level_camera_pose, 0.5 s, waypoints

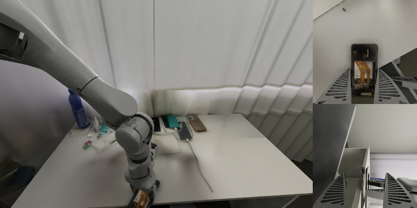R -5 569 144, -94 14 33, -13 -99 4, 109. L -50 558 235, 0 100 -1, 89 -1 -45, 71. Base. Camera 588, 0 52 85, 100 0 0
R499642286406514533487401504109 L487640309500600499589499455071 B500500500

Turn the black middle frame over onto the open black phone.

R499642286406514533487401505110 L487640309500600499589500455066
